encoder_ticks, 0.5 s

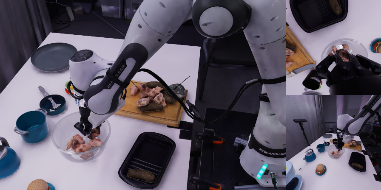R joints 4 29 -4 -119 3 148 28, 589 -4 112, 0 0 -100, 50 86 0, 34. Camera 260 712 970, 15 -74 -66, -98 -20 0
2088,2376,2005,699,2086,3733,2364,34

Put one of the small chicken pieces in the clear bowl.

2088,2471,2015,739,2095,3787,2372,0
